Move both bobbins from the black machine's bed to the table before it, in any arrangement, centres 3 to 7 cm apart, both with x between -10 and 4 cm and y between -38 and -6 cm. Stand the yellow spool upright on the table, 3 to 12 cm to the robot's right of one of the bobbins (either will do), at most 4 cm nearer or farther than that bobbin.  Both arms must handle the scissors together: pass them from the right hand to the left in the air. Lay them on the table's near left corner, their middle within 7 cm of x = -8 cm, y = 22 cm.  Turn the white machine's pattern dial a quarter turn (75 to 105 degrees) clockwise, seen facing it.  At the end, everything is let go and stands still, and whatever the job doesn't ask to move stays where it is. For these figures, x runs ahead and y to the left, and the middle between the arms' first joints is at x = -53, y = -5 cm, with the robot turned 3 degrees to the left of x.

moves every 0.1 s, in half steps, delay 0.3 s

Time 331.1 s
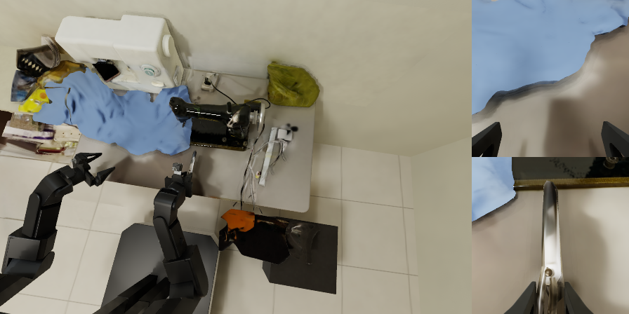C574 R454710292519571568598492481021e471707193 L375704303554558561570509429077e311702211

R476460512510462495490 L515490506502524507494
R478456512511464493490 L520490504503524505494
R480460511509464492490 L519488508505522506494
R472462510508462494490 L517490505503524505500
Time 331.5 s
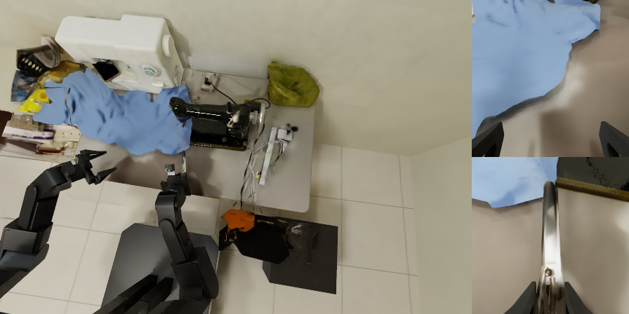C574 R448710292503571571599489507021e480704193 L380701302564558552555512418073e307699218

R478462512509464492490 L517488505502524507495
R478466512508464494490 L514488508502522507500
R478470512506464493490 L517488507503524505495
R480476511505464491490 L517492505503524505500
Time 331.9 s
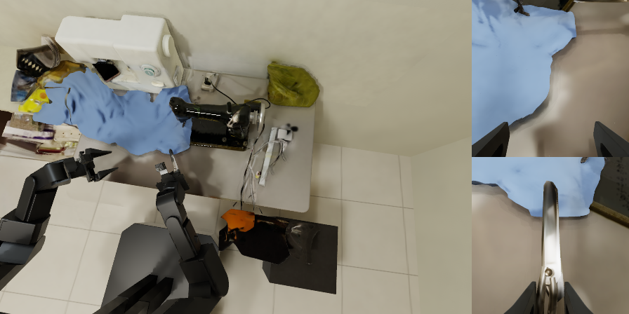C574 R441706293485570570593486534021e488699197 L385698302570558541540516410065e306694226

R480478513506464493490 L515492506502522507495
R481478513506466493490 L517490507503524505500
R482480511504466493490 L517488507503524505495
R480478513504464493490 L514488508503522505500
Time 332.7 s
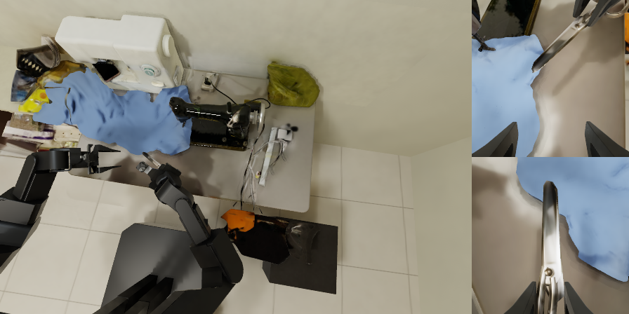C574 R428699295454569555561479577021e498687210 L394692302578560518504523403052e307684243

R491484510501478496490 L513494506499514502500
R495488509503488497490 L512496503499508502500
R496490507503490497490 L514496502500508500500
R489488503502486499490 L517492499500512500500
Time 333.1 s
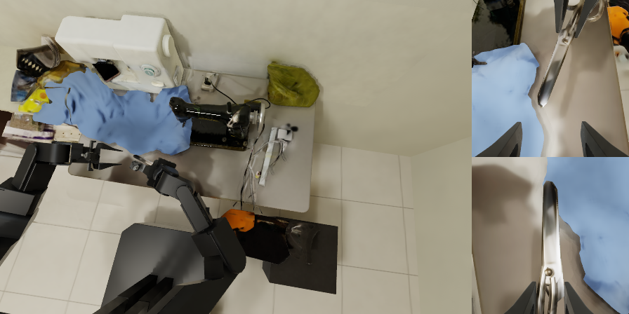C574 R424697296445571545541477588021e500680218 L396690302577563508490525404045e308679249

R485482508504484499490 L518492501499512502500
R485480510504482499490 L518490501500512500500
R486484506502486499490 L515494500500508500500
R488486505502494501490 L510498503e500484515
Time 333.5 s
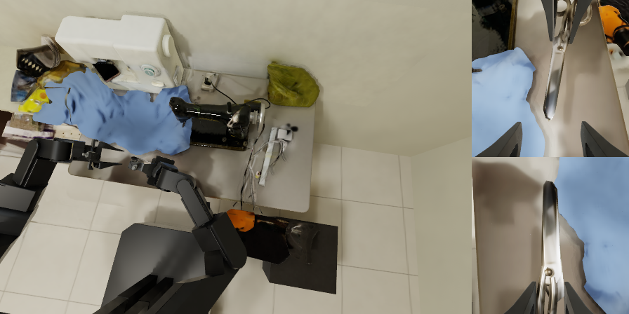C574 R423697297443572539533476591021e500677222 L397689302577564504483526405045e309677252

R487488502 L508498500e497486512
R485488500
R485488500 L494500505
R485486500 L494502505
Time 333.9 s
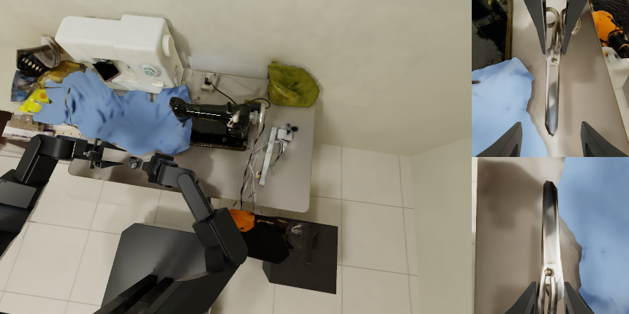C574 R423696298442573536527475593021e500675225 L400688301578563499478526406045e311675255

R485488500 L496500505
R492490500 L497500503
R496496499
R496496499
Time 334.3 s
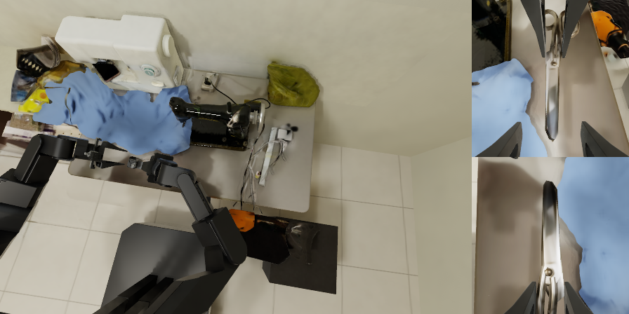C574 R422696298442573536526475593021e500675225 L400688302577563499478526406045e311674256

R498496499
R498496499
hold
hold
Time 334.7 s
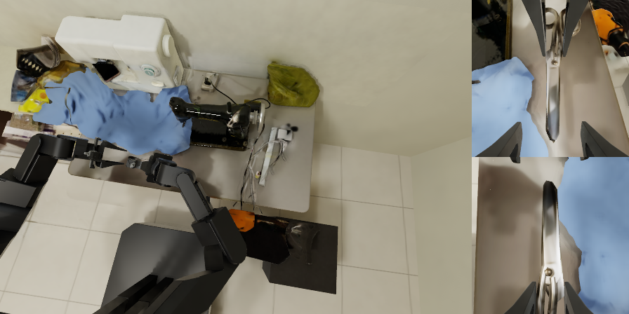C574 R421696298441572536526475593021e500675225 L400688302577564500478526406045e310673256

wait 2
L510514501
L518526501
L523528499498502499500
L531518495497504495500e520508504
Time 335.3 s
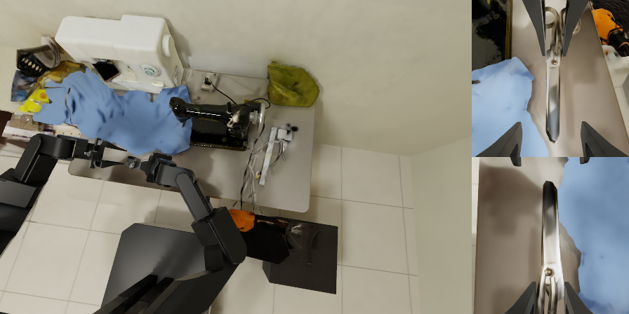C574 R421695298441572536526475593021e500674226 L400688302577564500478526406045e311674256

L525518495e512502503
L514520496
L514518494
L514518496500502500500
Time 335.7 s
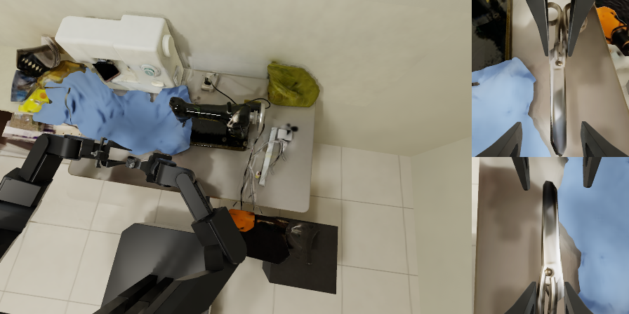C574 R421695298441572536526475593021e500675226 L403692303577564500478527406045e313674256

L519516493
L521510492e507496506
L517508492496502499460e503494505
L505512491499504504460
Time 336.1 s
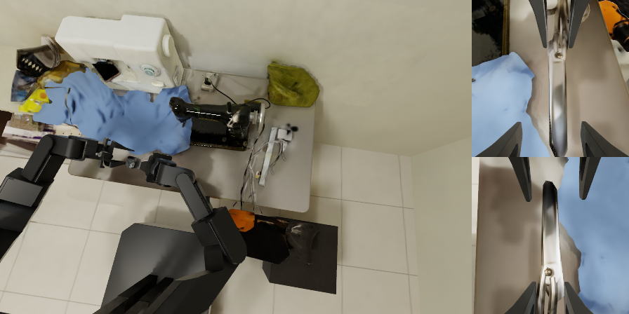C574 R421695298441572536526475593021e500675226 L404695304576565500477527407045e314674257

L499498502500500500470
L502494501501500498488
L502494501501500498488
L502494501501500498488
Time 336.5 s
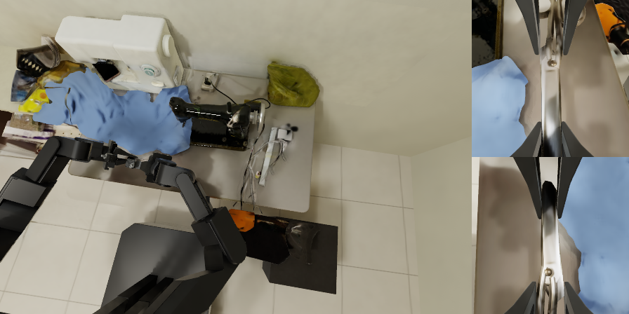C574 R421695298441572536526475593021e500674226 L406697302576565498476525406014e315675257

L502496499
hold
hold
hold
R500500500500500500520
R500500500500500500520
R500500500500500500519
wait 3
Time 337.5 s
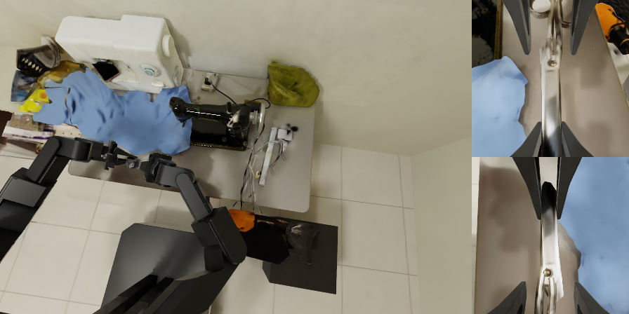C574 R421695298441572536526475593038e500674226 L406697302576565498476525406014e315675257

hold
R522482490500504500500
R542462479
R556458479504506499500
R574480503506524500500 L481506501498496499490
R564498515505536504500 L462512501496490501490e463494485
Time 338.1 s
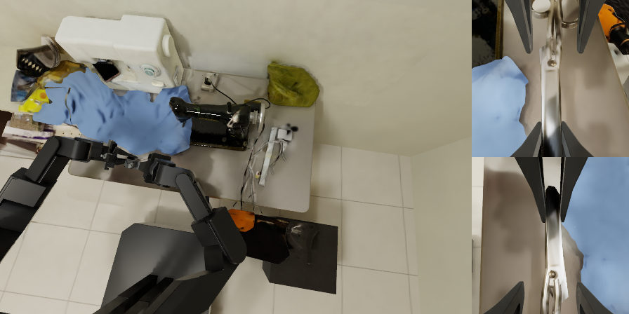C574 R420693296439572534525476594039e500674225 L406697302576565498476525406014e314675257

R552516513505540506500 L446514501494488500490e450492479
R551526511503540505500 L435528495494488505490
R554518514505540506500 L447532488491490503490
R554514516507540506500 L453524488491492502490
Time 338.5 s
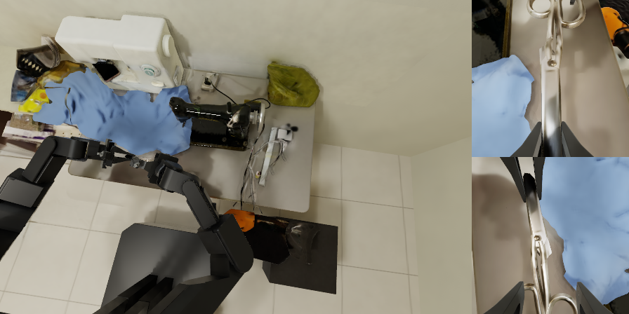C574 R429688298444568547541473587039e505674219 L403696304577563502481525405014e312674256

R550516515504540507500 L449518497495488503490
R545518516504540507500 L442518499496486501490
R537516517506540508500 L443520496494488500490
R533516514505538510500 L447518497492488500490
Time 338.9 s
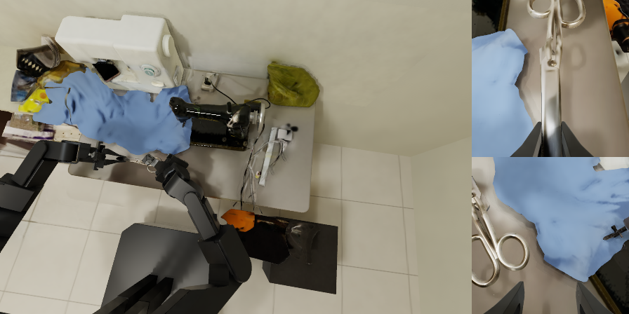C574 R438691302457564563565473571039e504681211 L393700303576565504488520403014e304674251

R536516513503538509500 L447516497493488502490
R541516516503540509500 L447518497493488502490
R541516516505540510500 L445520496494488500490
R539520516504538507500 L445520496494488500490
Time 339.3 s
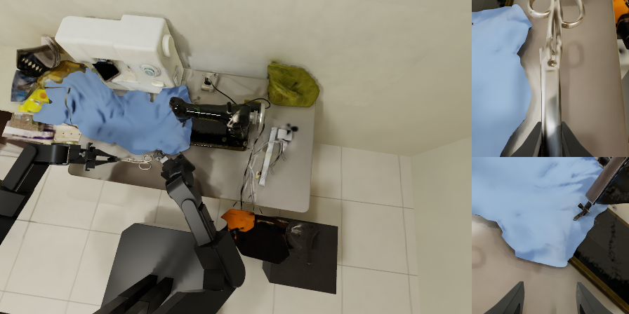C574 R446694306473560575583475550039e499688207 L383703304576565508496517401014e297674246

R544526515502540507496 L444520498493488502490
R545528518502542509500 L444518498491488502490
R547534516499540510500 L444520500492486500490
R545536516500540508500 L442524499491486502490
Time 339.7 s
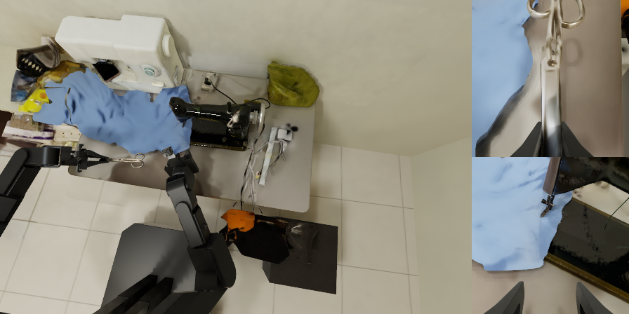C574 R452694310491554583595478524039e492694205 L373706304574566512504513401014e291673241

R552534515500542506500 L438528498491484503490
R546538514500542508500 L439524501491484502490
R546538514500542508500 L439522501491486502490
R545536516499540510500 L439524501491486502490
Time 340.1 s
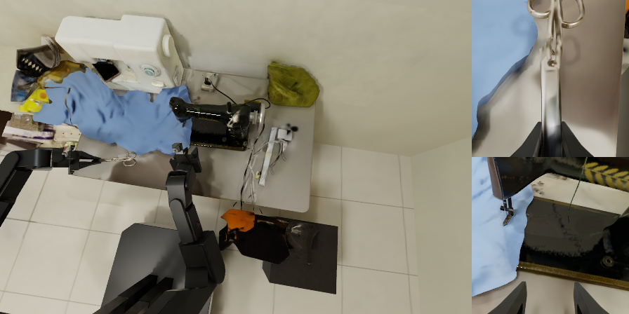C574 R460696314511551585599484496036e483698206 L364708304574566515512509401014e287672237

R547532518500540508500 L439524501491486502490
R551528519500542506500 L438524498491486502490
R548524521502542507500 L444528500491486502490
R546526520502542509500 L448530499494488500490
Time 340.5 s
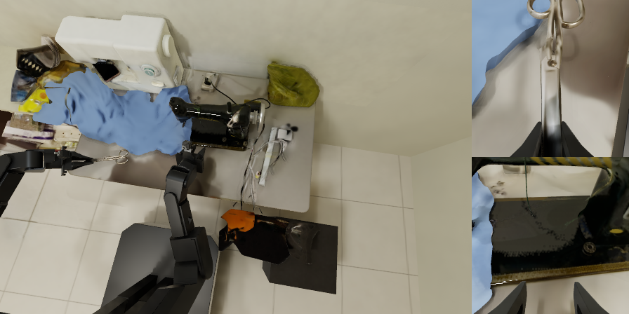C574 R467701317531551581595492469036e473701209 L354711304572567518520505402014e282670233

R549538523498538508500 L458538500496492501490
R553540526498532506500 L461546499495494503490
R540534514497520503500 L475532499495494503490
R533538510493510502500 L484526499495496503490
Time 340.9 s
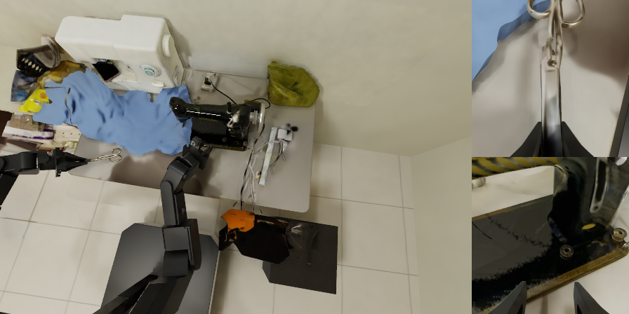C574 R475703321549550571583499444036e464701216 L346715304571567521526502404014e280669230

R528540512496504501500 L490520497
R531536514e519488514 L490522499
R529532509496504501500e519488512 L494518500
R531524507495502496500 L496516501
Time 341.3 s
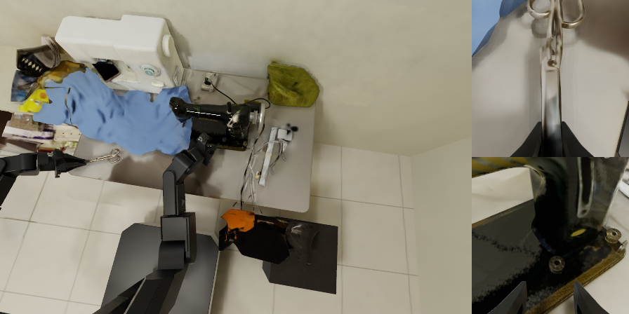C574 R480707325556550566576501435036e460699221 L342719305570568521528501404014e280670229

R536520504495504494500 L498516499
R539518501495504494500 L501514498
R535520500497504497500 L501512498
R537520501 L500514500
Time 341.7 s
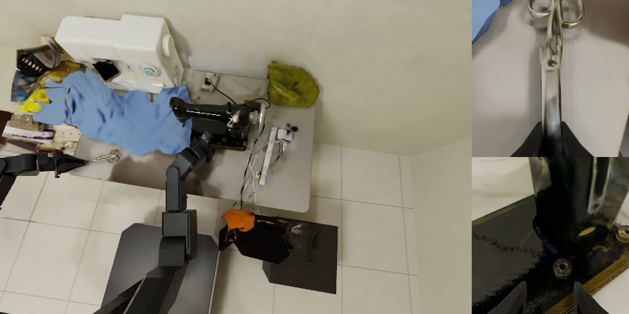C574 R482711328555551566576502435036e461697224 L340721305569569522529501404014e280670229

R540520499494504498500 L500516500
R538516497494504498500 L502512499498500499524
R535510494497506497500 L502508499498500499524
R534510489497506497500 L501508498498500499520
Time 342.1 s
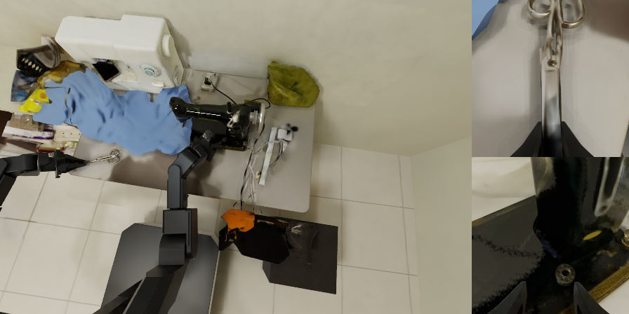C574 R482713330555551566576502435036e461696225 L340722305569569522529501404014e280670229

R532510491 L501508498
R530508490 L500508500
R530508490 L501506498
R528506491 L501506498
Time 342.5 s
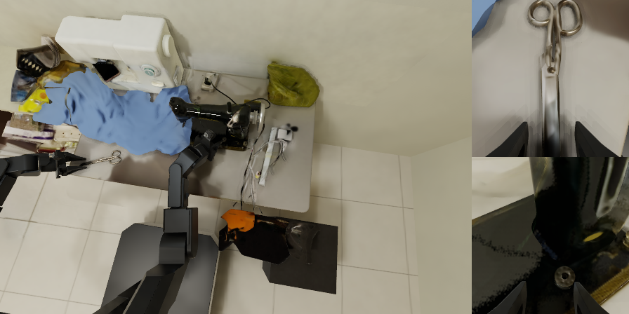C574 R483714331555551566576501435036e462696226 L340723305570568521528501404036e280670229

R516504494
R505502497
hold
hold
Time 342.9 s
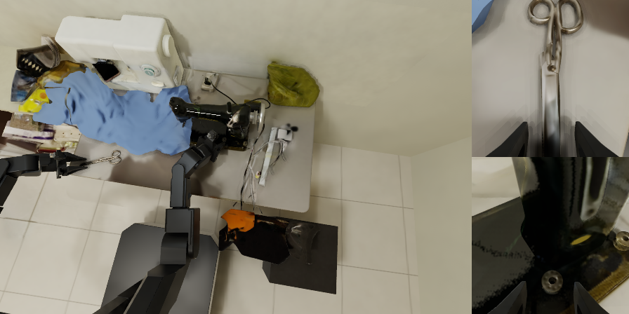C574 R486715330557552564575500434036e463695225 L340723305570569521529500404036e280670229

R506514508500508500500 L500480500
R512526514500516500500 L500462500
R505534518499510504500 L500448500
R481532522498500506500 L496442499
R480528513496498505500 L491442502505500504500
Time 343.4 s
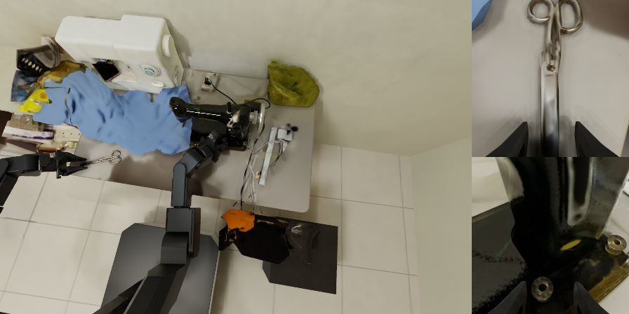C574 R491715330561549562572499430036e463695226 L340723304570569520529498404036e280670229

R485518510 L495448503506502502500
R484518506498498506500 L500456500
R480518503e501498502 L498472499
R481518501e503498503 L496476499
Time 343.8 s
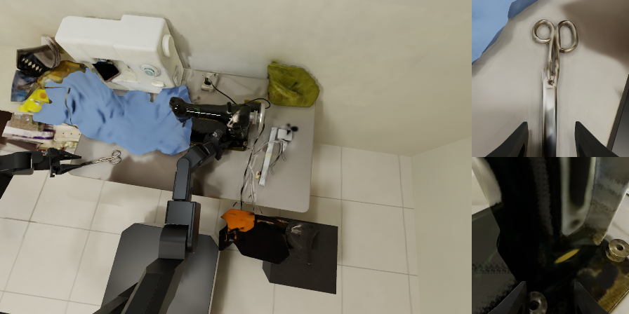C574 R493718333563549560569499428036e462692230 L340714304570568521530498405036e278667228

R483514501496494499500 L496476499
R491510502 L498472499
R494510500 L498472499
R494510498 L499476498
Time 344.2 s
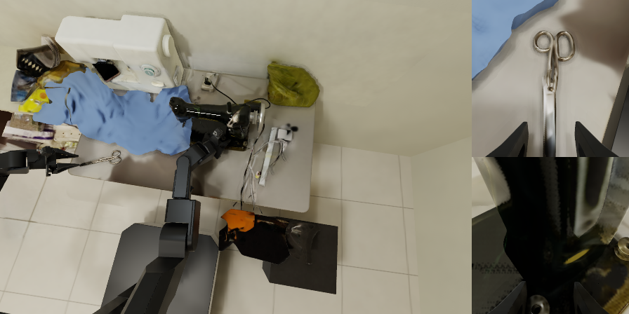C574 R492719334562550560569502428036e462691232 L340710304571568521530499404036e277666229

R496510499 L498476499
R496508499 L496478499
R501502498500500500465 L496484499
R500498500500500500465 L496490499
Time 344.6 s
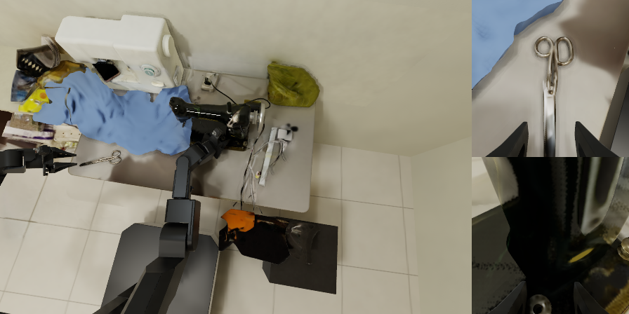C574 R491719334562550561570501428036e463691232 L341707304571568521529499404036e276664229

R500498500500500500479 L499492498
R500498500500500500482 L499492498
R500498500500500500482 L499490498
R500498500500500500482 L498492499
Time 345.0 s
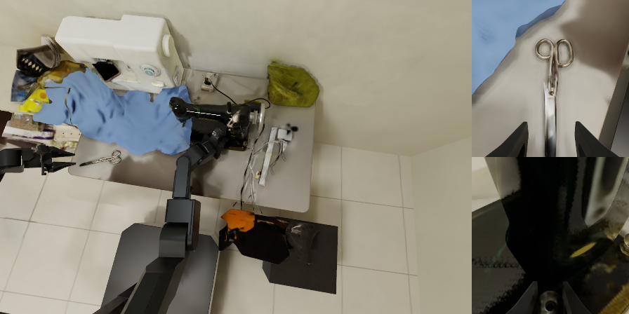C574 R491720334561551560570500429019e463691232 L340705305571568521529499404036e275663229

L498494501
hold
hold
hold
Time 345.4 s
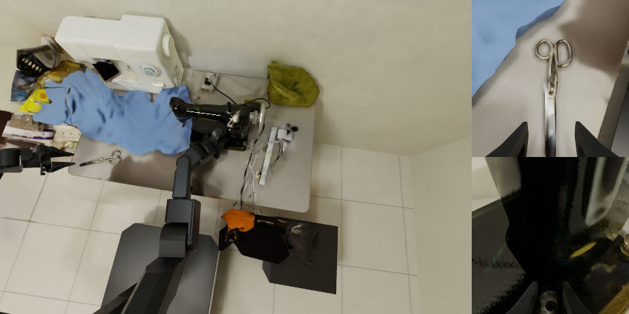C574 R491720334561551560570500429019e463691231 L340705304570568521529500404036e275662229

hold
R480488482 L513484512
R461476461 L526468524
R452470459 L533460531
R448462464507498498490 L540462528
R446452463509498498490 L548468527
R445458467508498500490 L547470524
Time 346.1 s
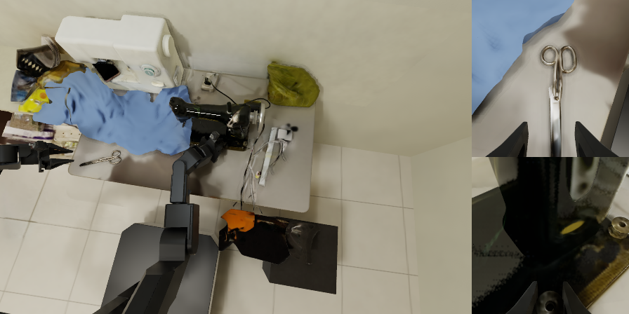C574 R487720328561554558569498428019e462694228 L341700308569569522530500405036e276661232

R452478457506498502490e500520466 L544472528502500499500
R455490447e502522459 L543476531
R463494449504498499490 L546476528504502499500
R479506450 L554478537509500498505
